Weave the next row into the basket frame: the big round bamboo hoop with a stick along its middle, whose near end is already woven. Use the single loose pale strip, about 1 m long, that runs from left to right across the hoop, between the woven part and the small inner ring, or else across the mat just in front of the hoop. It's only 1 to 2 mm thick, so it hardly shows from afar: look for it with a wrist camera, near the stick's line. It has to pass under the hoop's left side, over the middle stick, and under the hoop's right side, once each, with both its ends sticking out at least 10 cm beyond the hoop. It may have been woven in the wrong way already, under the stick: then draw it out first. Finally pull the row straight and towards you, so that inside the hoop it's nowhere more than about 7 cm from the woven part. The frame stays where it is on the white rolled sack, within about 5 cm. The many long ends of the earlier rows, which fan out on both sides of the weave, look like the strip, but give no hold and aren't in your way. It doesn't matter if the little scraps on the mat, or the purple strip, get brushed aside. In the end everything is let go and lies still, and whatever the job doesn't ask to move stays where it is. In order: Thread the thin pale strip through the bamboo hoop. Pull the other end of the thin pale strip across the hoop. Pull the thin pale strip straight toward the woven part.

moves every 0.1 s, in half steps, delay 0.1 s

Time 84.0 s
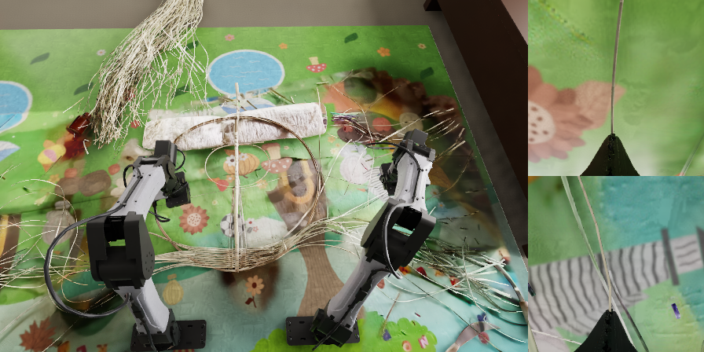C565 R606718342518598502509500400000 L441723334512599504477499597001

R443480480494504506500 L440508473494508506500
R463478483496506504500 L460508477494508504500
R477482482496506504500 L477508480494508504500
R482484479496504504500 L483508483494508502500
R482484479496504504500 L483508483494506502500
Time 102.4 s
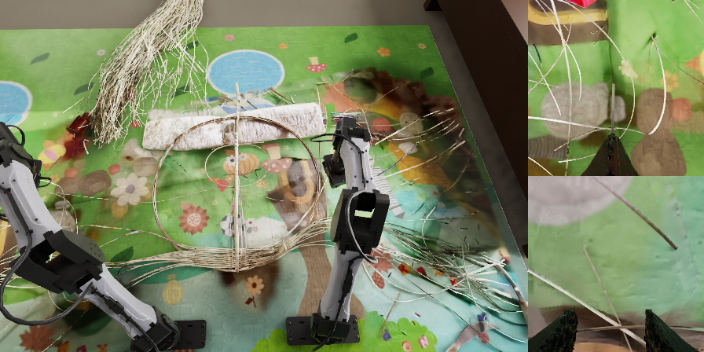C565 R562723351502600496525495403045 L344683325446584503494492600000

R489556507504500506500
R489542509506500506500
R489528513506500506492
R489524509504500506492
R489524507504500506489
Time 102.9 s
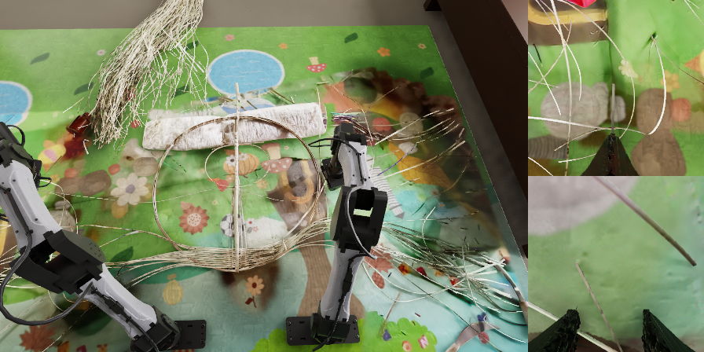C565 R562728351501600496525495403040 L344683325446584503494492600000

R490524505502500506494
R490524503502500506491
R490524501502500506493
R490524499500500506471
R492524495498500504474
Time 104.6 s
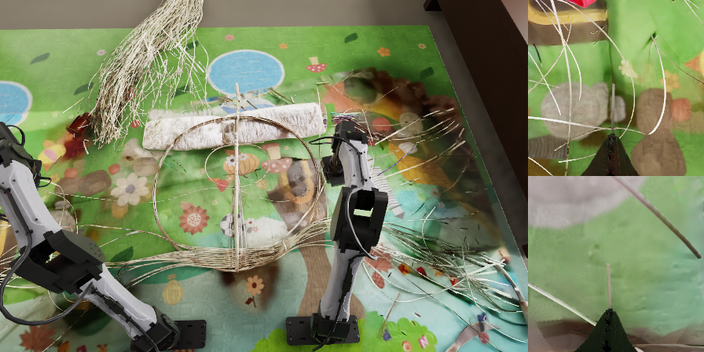C565 R561726352500600497525497403000 L344683325446584503494492600000

R496474500
R496474502
R496478504
R496482504
R498486502
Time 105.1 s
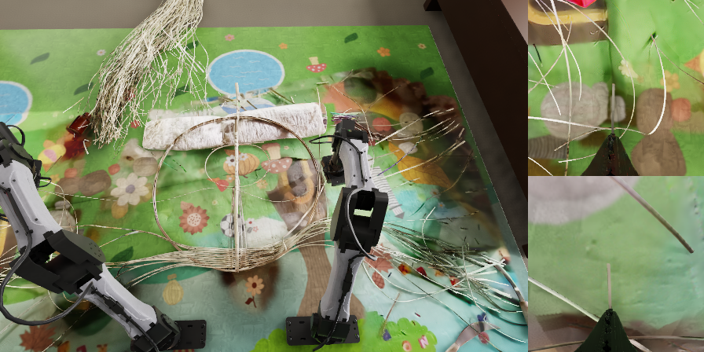C565 R561725351499600496525496403000 L344683325446584503494492600000

R498490502
R498490502
R498490504
R498492504
R500492504
R500492504
R500492504
R500492504
R502492504
R500492504
R500492502
R500494502
R500496500
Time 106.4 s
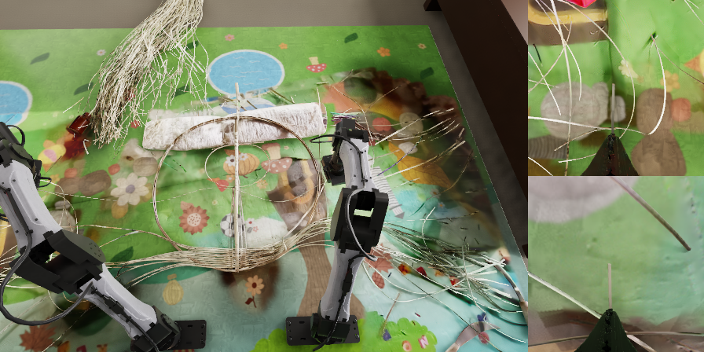C565 R561724351499600496525496403000 L344683325446584503494492600000

hold
hold
hold
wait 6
R517504483 L511516483501500492500
R537506465500504500500 L521532465499500486500
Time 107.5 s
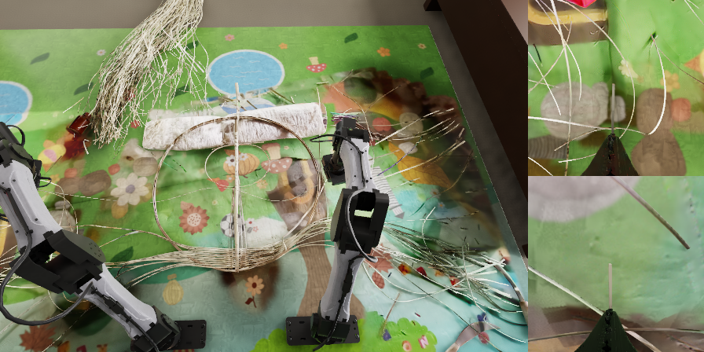C565 R561723351499600497525497403000 L345683325446584503494492600000

R554504450500506500500 L534550450500502480500
R574502448504506500500 L535540440504502480500
R567500463506504498500 L524508454511500489500
R563504463506502498500 L521502460513502491500
R559508462504500498500 L527510460513504489500
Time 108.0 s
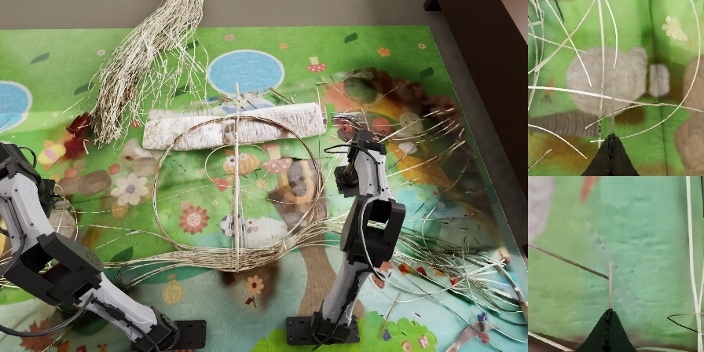C565 R570723340498600495519496402000 L351696315460592497492500600000

R551508466 L527516462509504489500
R559506460504500498500 L527524458507504485500
R563506457504500498500 L527526456509504485500
R555506460 L529522460507504487500
R561506459504500498500 L531524456507504485500
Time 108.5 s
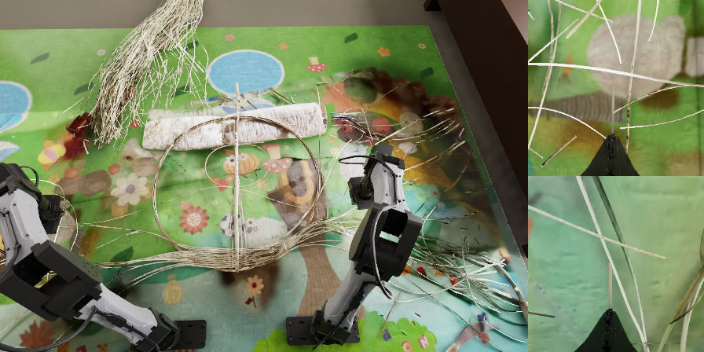C565 R580724331498600496515496401000 L357704306471596497492501600000

R562508455504500498500 L531526456509504485500
R553508458 L531522458507504487500
R560506456502500498500 L532526454507504485500
R562506455 L534530454507506485500
R553508458502498500500 L533526460507506487500
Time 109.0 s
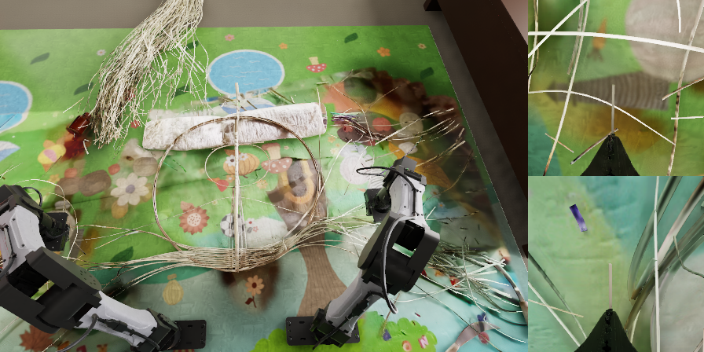C565 R591724321498600497511497401000 L362712296483598496492502600000

R553508458502498500500 L531526458507504487500
R549508464502498498500 L529522466509504487500
R543508465 L529520466507504487500
R538506469500498498500 L526514470507504488500
R534506475 L524510476507504492500
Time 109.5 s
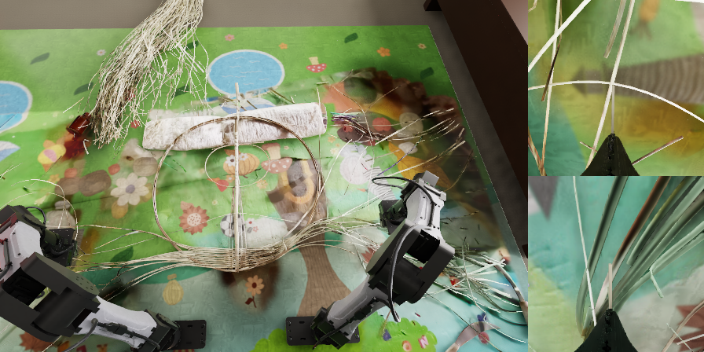C565 R600725313497600497508497400000 L366720288493600496492504600000

R530506478 L524508480507504492500
R525506482 L519502483506504494500
R523506484 L517500483506504494500
R521506484502498498500 L517500483506504496500
R521506484 L519502483504502494500
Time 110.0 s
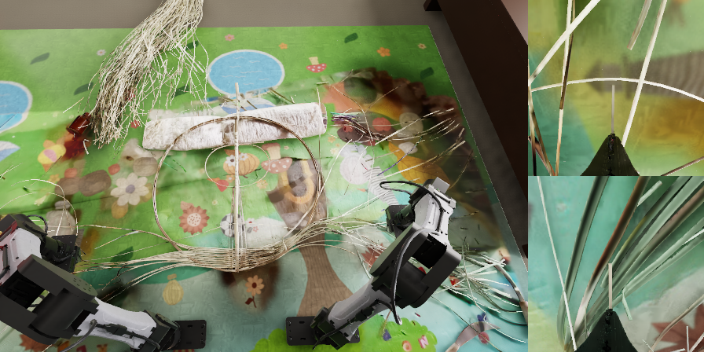C565 R604725309497600497508497400000 L368723285498600496493504600000

R521506484 L519502483504502494500
R519504489 L517498487506502496500
R515504493 L517498489504502496500
R510504497 L517494491
R508504497 L514490495
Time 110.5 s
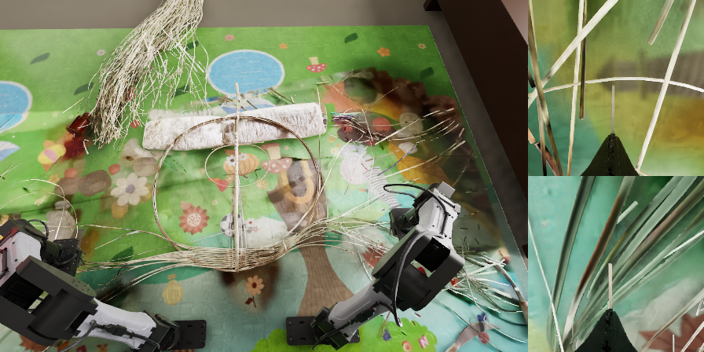C565 R606725307498600497507498400000 L369725283500600496494504600000

R508506497 L514490495
R508504497 L514490495
R506504496 L510492495
R504504498 L506494496
L504500498
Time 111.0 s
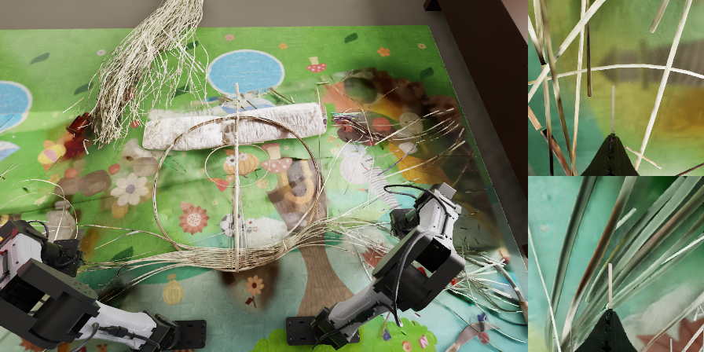C565 R607725307498600498508498400000 L371724282500600498494502600000

L504502498
hold
hold
hold
hold
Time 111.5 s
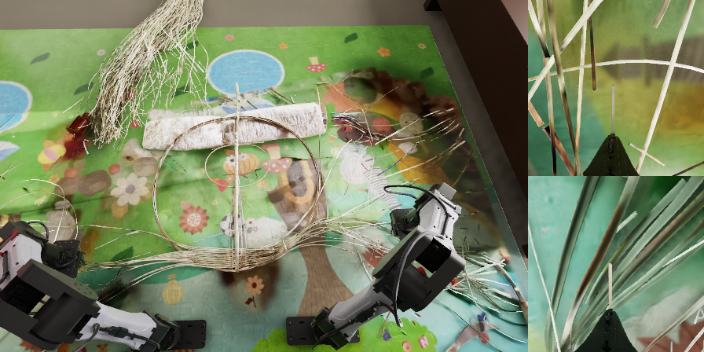C565 R607726307498600498509498400000 L371724282501600498495502600000

R502502494 L496500494
R507502488 L495498490
R507500490498502502525 L495498490500500500525
R504500494500500500525 L496500494500500500525
R500498500500500500517 L500500498500500500517
hold
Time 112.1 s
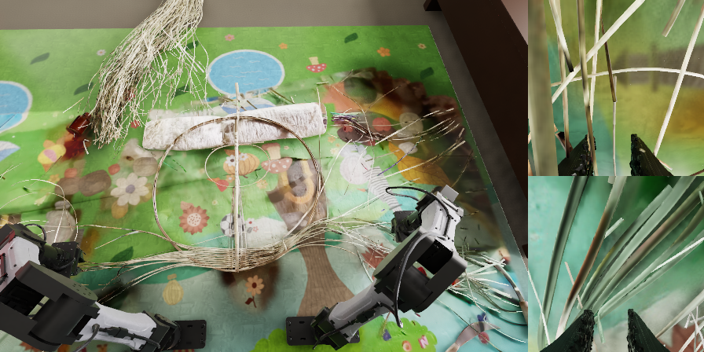C565 R608726306498600498508498400024 L370724281501600498494502600025

hold
hold
R500476500500500500509 L500478500500500500509
R500454500500500500509 L500456500500500500509
R496418502500500500520 L502420500500500502521
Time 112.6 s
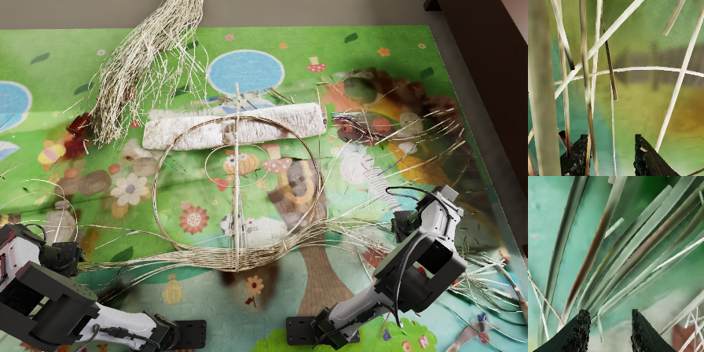C565 R608725306498600498508498400031 L371723281501600498494502600031

R496388502500500498516 L504392502500500502516
R480372498500500494526 L518376503500500506526
R459374491497500492519 L538378501497500508518
R439386483493500489527 L560388497493500510527
R431392485491502487518 L568394497491498511518
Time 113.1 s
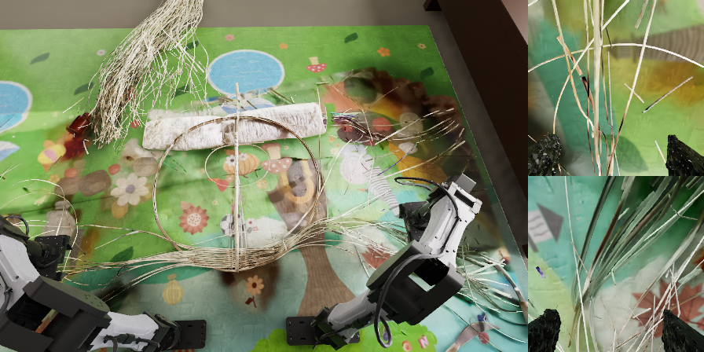C565 R607706307503600503509502400070 L372704282494600502495498600071

R441410485491504485519 L559410494491496511519
R453424482491508485511 L545424491491492513511
R475452482491510489506 L523454488489492509506
R489474485491510491500 L509476489490492505500
R501486490492508493500 L497488490492492503500
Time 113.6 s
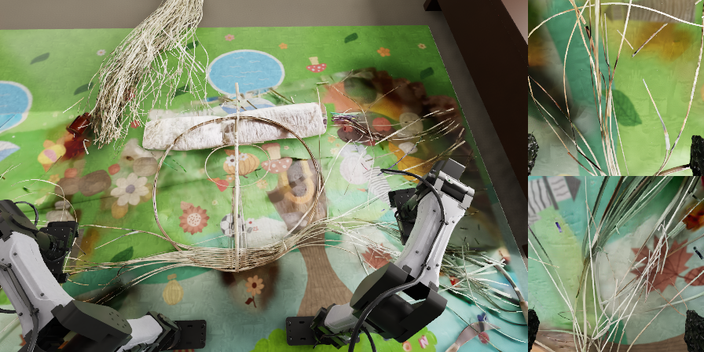C565 R596691306509600502511501401093 L383689283489599502497497600094

R503488492494506494500 L492490493492494503500
R502488496494504496500 L492490497494496506500
R502488496494504496500 L490490497494496506500
R502490498496504496500 L492494499496496504500
L496498500
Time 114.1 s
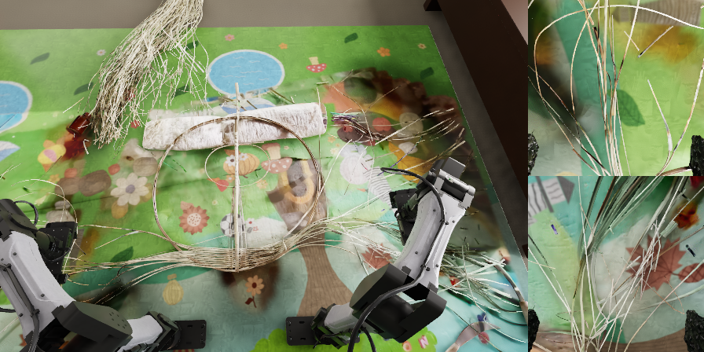C565 R596690305511599500508499400093 L383688282487599500495499600094

hold
L500506502
L498506502
L498506502
hold
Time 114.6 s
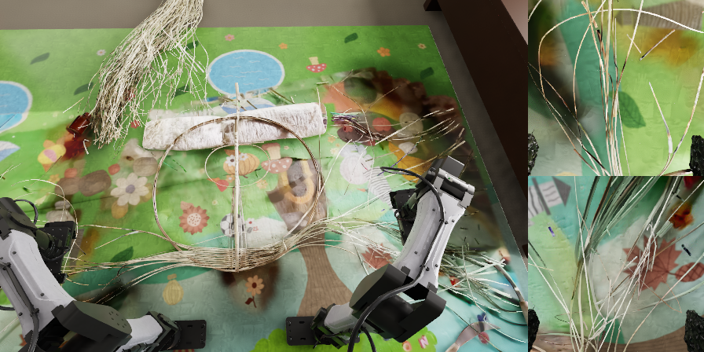C565 R597689305512599499507498400093 L382688282487599498494501600094

hold
hold
hold
hold
hold
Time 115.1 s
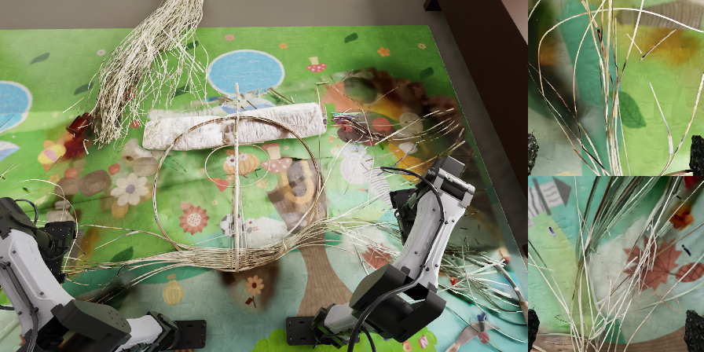C565 R597689305512599499507498400093 L382688282487599498494501600094

hold
hold
hold
hold
hold
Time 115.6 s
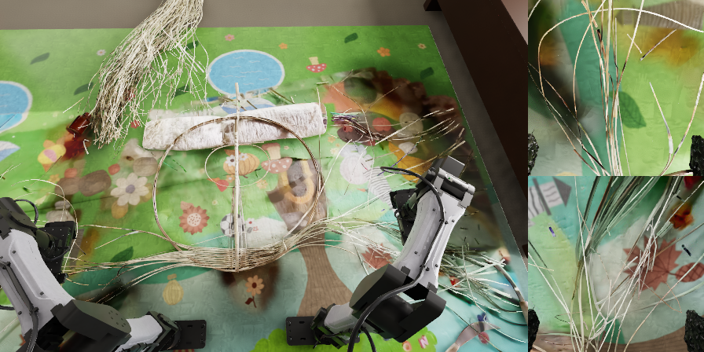C565 R597689305512599499507498400093 L382688282487599498494501600094

hold
hold
hold
hold
hold
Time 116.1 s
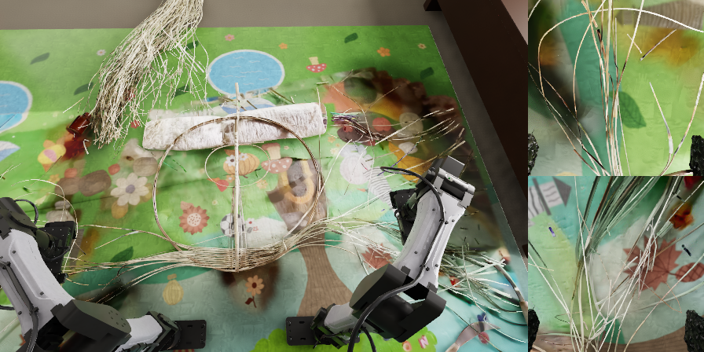C565 R597689305512599499507498400093 L382688282487599498494501600094

done
